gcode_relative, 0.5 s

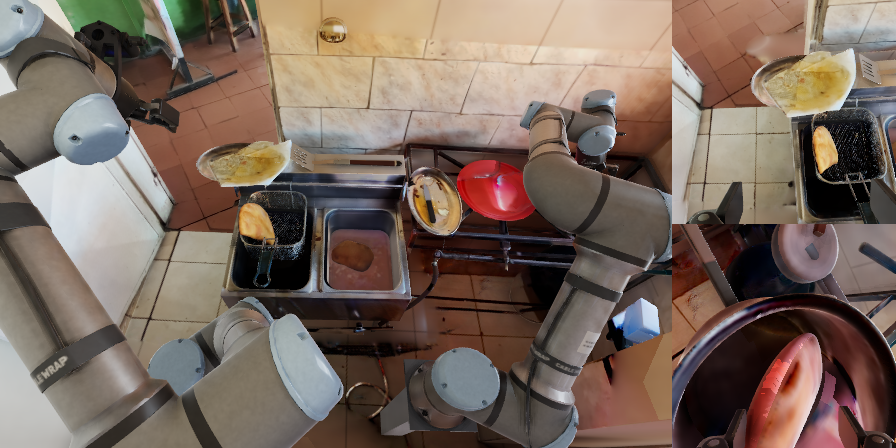R 599 -826 973, -24 -35 -91, -50 -75 42, 66. L 385 337 1373, 48 -1 -88, -3 -100 -1, 87. Camera -145 -25 1835, 56 0 -83, 2 -100 1

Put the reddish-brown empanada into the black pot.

T1 G91 G1 X1.1 Y5.2 Z8.8 A0.6 B-0.4 C0.4 S66.0
T2 G91 G1 X2.8 Y-2.1 Z23.7
